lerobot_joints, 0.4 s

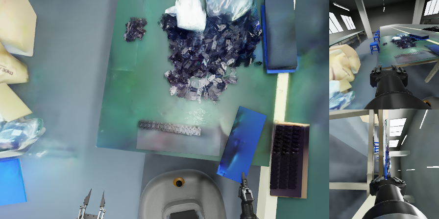R joints -96 44 -15 94 -29 -31 69, 243 -296 15, 99 -8 -9, 9 -5 99, 10. L joints 114 -77 -70 -136 -13 21 39, 310 311 180, 83 -24 -51, -35 -92 -15, 46. Camera 526 9 1080, 6 -1 -100, -17 -99 0
{"right_j1.pos": -96.0, "right_j2.pos": 43.5, "right_j3.pos": -14.9, "right_j4.pos": 93.7, "right_j5.pos": -29.5, "right_j6.pos": -30.9, "right_j7.pos": 69.4, "right_grip.pos": 9, "left_j1.pos": 114.1, "left_j2.pos": -77.1, "left_j3.pos": -69.6, "left_j4.pos": -136.3, "left_j5.pos": -12.9, "left_j6.pos": 21.1, "left_j7.pos": 39.0, "left_grip.pos": 45}

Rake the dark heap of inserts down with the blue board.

{"right_j1.pos": -102.0, "right_j2.pos": 38.0, "right_j3.pos": -8.9, "right_j4.pos": 102.4, "right_j5.pos": -31.3, "right_j6.pos": -32.5, "right_j7.pos": 65.9, "right_grip.pos": 1, "left_j1.pos": 120.7, "left_j2.pos": -75.7, "left_j3.pos": -64.8, "left_j4.pos": -134.6, "left_j5.pos": 3.0, "left_j6.pos": -4.6, "left_j7.pos": 29.9, "left_grip.pos": 44}
